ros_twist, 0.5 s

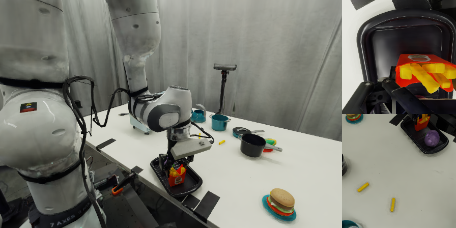R 348 -3 62, -2 0 -100, -97 23 2, 73. Camera 25 -382 513, 57 73 -37, 78 -62 -1

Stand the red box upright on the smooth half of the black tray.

twist: {linear: {x: 0.001, y: 0.000, z: 0.001}, angular: {x: 0.00, y: 0.00, z: 0.00}}
gripper: {position: 0.088}
